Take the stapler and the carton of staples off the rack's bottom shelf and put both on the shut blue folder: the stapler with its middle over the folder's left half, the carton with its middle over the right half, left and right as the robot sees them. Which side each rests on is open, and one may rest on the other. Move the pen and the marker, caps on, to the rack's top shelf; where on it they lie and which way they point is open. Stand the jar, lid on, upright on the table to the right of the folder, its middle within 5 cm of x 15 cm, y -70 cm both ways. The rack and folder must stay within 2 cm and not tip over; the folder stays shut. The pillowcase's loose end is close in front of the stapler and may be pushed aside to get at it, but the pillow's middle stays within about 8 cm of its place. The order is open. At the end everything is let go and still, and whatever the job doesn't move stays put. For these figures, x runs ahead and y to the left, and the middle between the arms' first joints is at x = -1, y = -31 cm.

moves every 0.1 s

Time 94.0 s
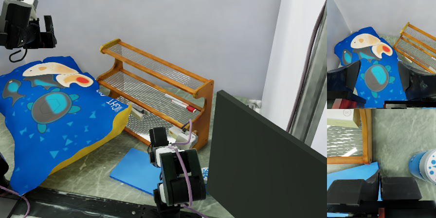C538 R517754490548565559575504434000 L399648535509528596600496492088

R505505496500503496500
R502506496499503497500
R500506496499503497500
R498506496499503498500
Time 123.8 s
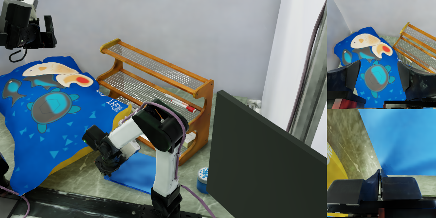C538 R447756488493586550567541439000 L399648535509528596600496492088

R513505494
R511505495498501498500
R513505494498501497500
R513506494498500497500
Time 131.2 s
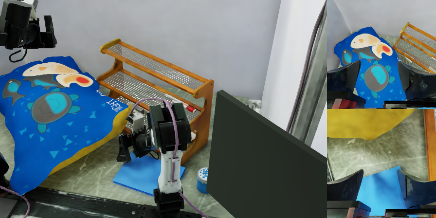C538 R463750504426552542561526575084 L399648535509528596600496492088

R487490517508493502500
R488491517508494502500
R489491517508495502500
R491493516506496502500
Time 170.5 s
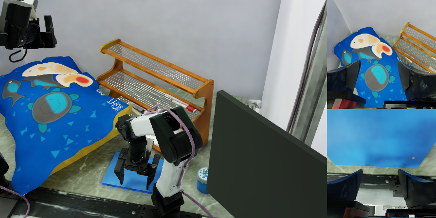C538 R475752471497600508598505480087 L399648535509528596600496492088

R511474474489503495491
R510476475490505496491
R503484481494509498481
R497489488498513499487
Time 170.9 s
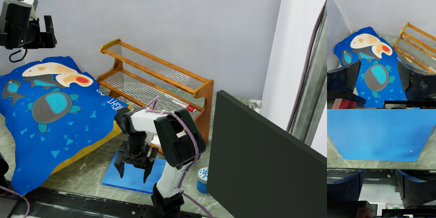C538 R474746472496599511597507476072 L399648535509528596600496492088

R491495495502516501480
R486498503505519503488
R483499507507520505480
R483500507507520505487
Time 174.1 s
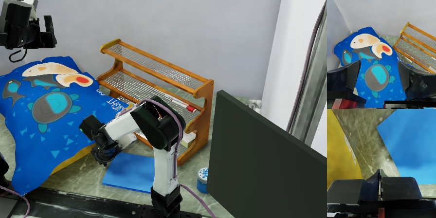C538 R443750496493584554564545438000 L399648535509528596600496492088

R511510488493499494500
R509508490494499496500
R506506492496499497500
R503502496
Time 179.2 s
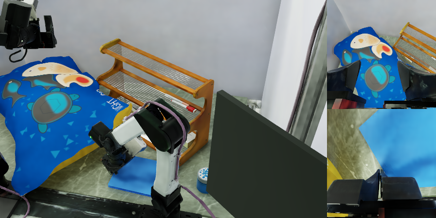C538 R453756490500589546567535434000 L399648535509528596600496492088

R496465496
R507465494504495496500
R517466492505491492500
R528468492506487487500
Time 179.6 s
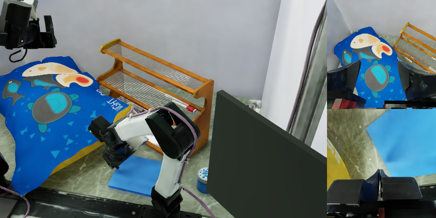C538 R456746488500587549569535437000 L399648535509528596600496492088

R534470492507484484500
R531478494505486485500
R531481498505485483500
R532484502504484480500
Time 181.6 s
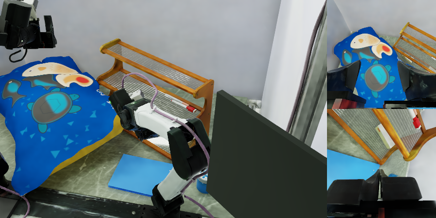C538 R495718499535564569584446508000 L399648535509528596600496492088

R522462517499488473500
R521461517499489474500
R521460516499490474500
R521461515498491474500
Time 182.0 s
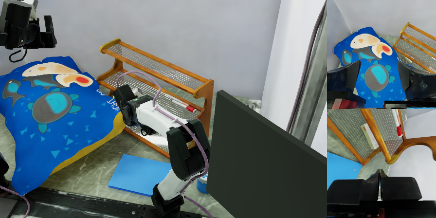C538 R503712501544558569566427520000 L399648535509528596600496492088

R519460516498491474500
R518459519498491475500
R512463530498488478500
R506469539498485481500
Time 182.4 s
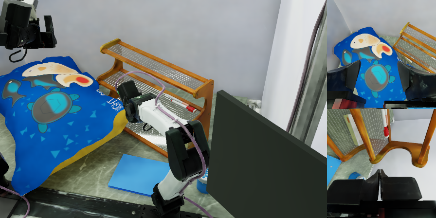C538 R510706504551552569544416531000 L399648535509528596600496492088

R500475536500487487500
R492483538499487492500
R487489537499486497500
R486493537499487499500
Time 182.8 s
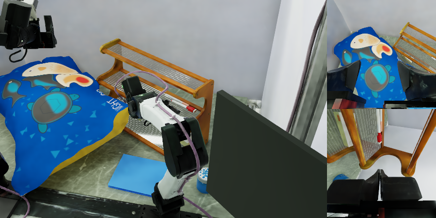C538 R512704511551550570530413540000 L399648535509528596600496492088

R486492534500488501500
R486490531502489502500
R486489529503490503500
R487489526504492504500
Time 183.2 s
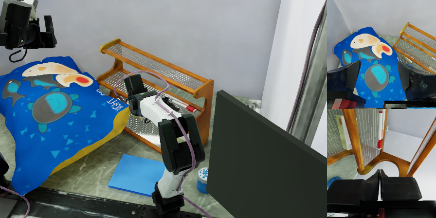C538 R512705515548552571525415546000 L399648535509528596600496492088

R489491523503494504500
R492492522503496504500
R495493520503498503500
R495493519503498503500
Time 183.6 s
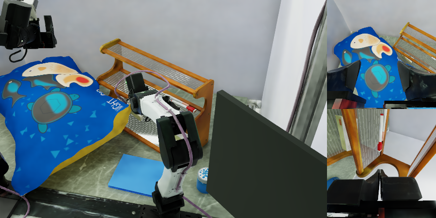C538 R512706517548553569524416548000 L399648535509528596600496492088

R493491517504498504500
R491489516505497504500
R490488516506497505500
R490489515506497505500
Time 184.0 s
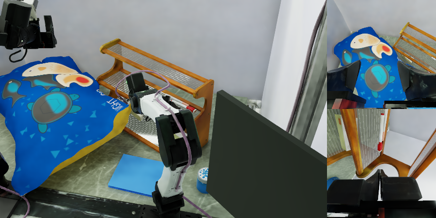C538 R513707518549554569523416549000 L399648535509528596600496492088

R490489515506497505500
R491490513505498504500
R494493509503498503500
R497498505
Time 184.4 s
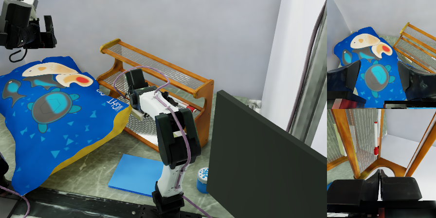C538 R510704521545552572526415545000 L399648535509528596600496492088

hold
hold
hold
R501501499
R501501499
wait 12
R502500505501500499500
R502500512503499499500
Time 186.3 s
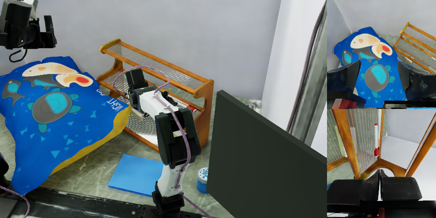C538 R510704522545553572526415546000 L399648535509528596600496492088

R505503525505498499500
R506505536507497499500
R508509543507497499500
R508513546507496499500
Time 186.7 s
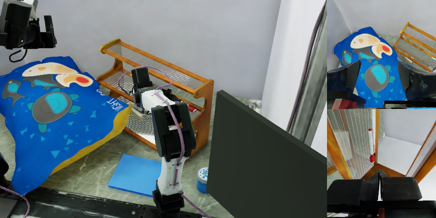C538 R514707530547550573524413544000 L399648535509528596600496492088

R509513546507496499500
R509512546508496499500
R507513540505496501500
R505513535502496503500
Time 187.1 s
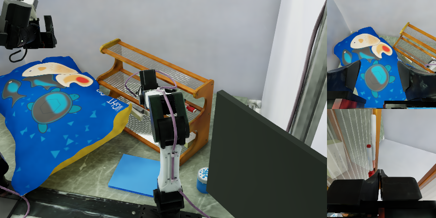C538 R519715541548549572522413544000 L399648535509528596600496492088

R502513523496497506500
R499514514492497508500
R497513507491498509500
R496516502491499510500
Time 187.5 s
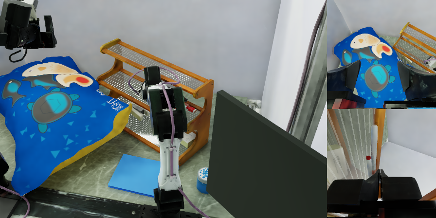C538 R521718546546556569526417550000 L399648535509528596600496492088

R495516500493500509500
R495513499495500508500
R493510496496500507500
R491511493495499506500
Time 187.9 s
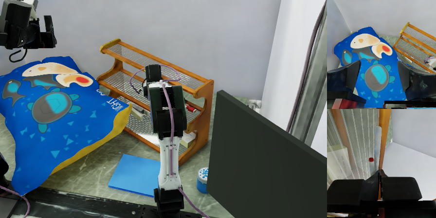C538 R521720545544560566530420553000 L399648535509528596600496492088

R488512489493499507500
R485512485491499507500
R483513481490499508500
R482513478489499508500
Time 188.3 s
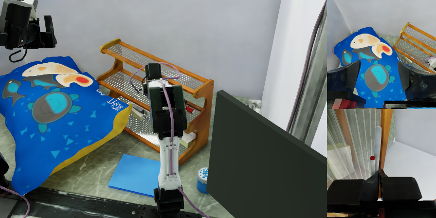C538 R520720544544564563533423554000 L399648535509528596600496492088

R479512477488498508500
R477512474487498508500
R476511473487498509500
R477511473487498509500
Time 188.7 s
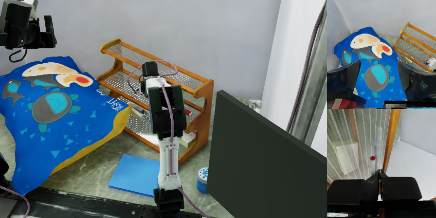C538 R517720540542569559536428559000 L399648535509528596600496492088

R477511472487498509500
R477510472487498509500
R477510473488498509500
R477509473488498510500
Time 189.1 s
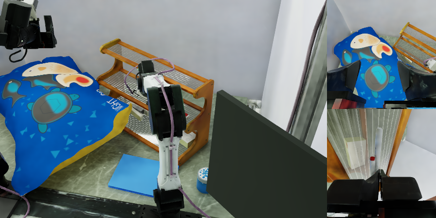C538 R513720536540575553539434564000 L399648535509528596600496492088

R479508477490498509500
R481506480492498508500
R485502486496498506500
R488498491499498504500
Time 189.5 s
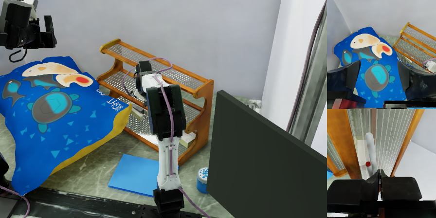C538 R511722533537579549541439568000 L399648535509528596600496492088

R491491493502498502500
R492485494504498500500
R495477493507499498500
R499471492509500496500
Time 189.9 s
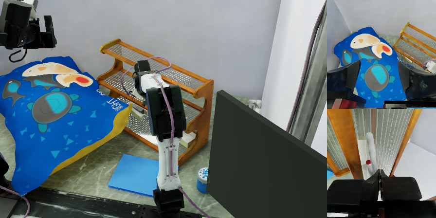C538 R510719533536578551540437567000 L399648535509528596600496492088

R506474484508503496500
R511480477506505497500
R509490479503505498500
R510499476500505499519
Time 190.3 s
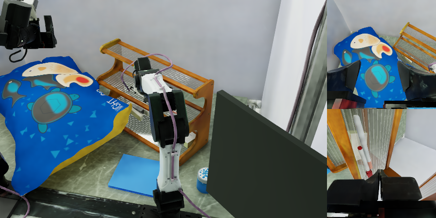C538 R512713530540573555540432561001 L399648535509528596600496492088

R510504477499505499519
R511506475498505500518
R510503477498505500500
R510501480499505500500
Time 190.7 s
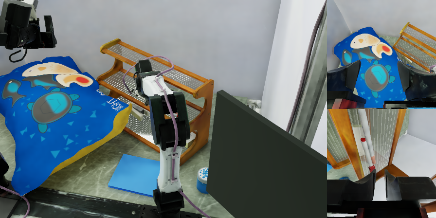C538 R513713525541574553542433561019 L399648535509528596600496492088

R508502484500504500500
R508503484499503500515
R508503484499503500515
R508502484500503500511
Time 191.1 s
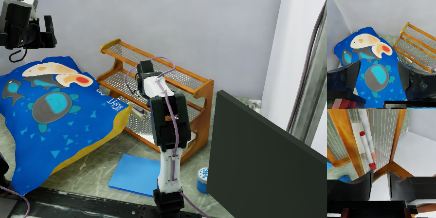C538 R515713523542574552543433561033 L399648535509528596600496492088

R505502487
R502502491500500500500
R502501494
R501502494
R501502494
R501502494
R501502494
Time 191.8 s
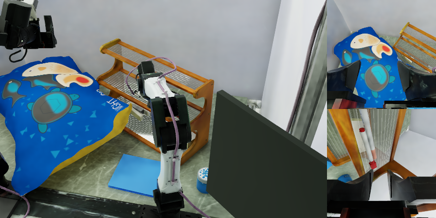C538 R516713522542574552543433560034 L399648535509528596600496492088

R501502494
R501501495
R501500497
hold
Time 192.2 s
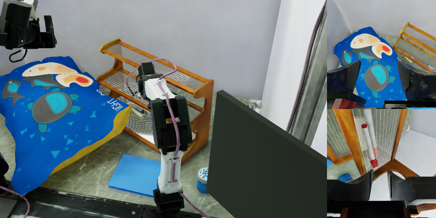C538 R516714521542574552543433560034 L399648535509528596600496492088

hold
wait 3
R498503500497497502500
R497507499494494505500
R496513497488491509500
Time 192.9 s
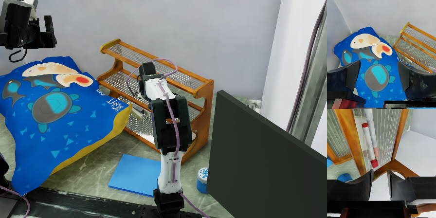C538 R516714521540576551543435562034 L399648535509528596600496492088

R494517495483489512500
R493514495485490511500
R491513498484492511500
R491513500484494511500
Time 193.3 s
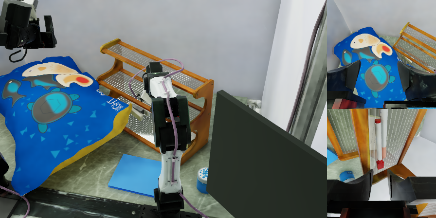C538 R517718519531585543545447572034 L399648535509528596600496492088

R492511500486496510500
R494511500487498509500
R495510498487499509500
R496508500490499508500
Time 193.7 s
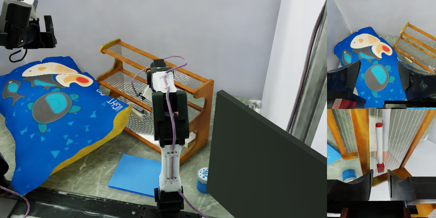C538 R517720520526590536547456576034 L399648535509528596600496492088

R497507503492500506500
R497507502494500504500
R496506501495500503500
R496506500495500503500
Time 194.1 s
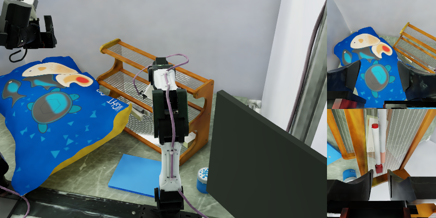C538 R517720521525591534549458577034 L399648535509528596600496492088

R495506500495500503500
R496506500495500503500
R495506500496500503500
R496506500497500503500
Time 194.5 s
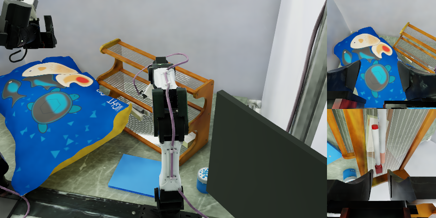C538 R517720521525591532549459577034 L399648535509528596600496492088

R496506499498500503500
R496506499498500503500
R496505499498500503466
R496505499498500503466
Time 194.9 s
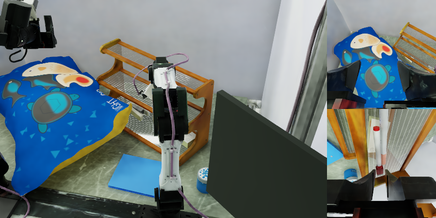C538 R517721521523592531549462578017 L399648535509528596600496492088

R497503499499500501478
R499501499500500501490
R499501499500500500490
R499501499500500500490
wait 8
R499500498
R500498498
R500494498502500498490
R501490498504500496490
R500482498511502493490
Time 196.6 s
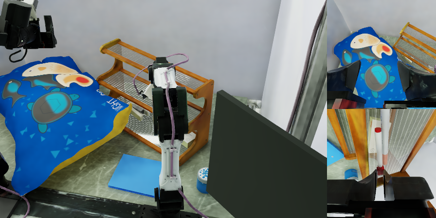C538 R517721521523592531550462578012 L399648535509528596600496492088

R500475498517503490490
R496466491522504486490
R494457487524505484490
R495446483523507483490
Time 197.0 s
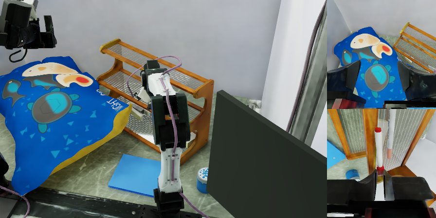C538 R512716517528586542547449572012 L399648535509528596600496492088

R498440479520508483490
R503432480517507483490
R507424482514506483490
R512412494515505484490
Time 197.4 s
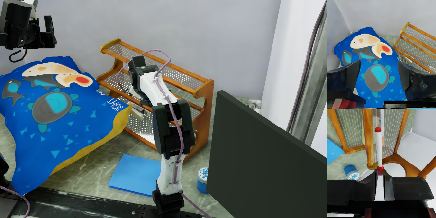C538 R508702513537578551542437565012 L399648535509528596600496492088

R514428497514504486490
R516431500513504486490
R519443511509502486490
R521439524510500486490
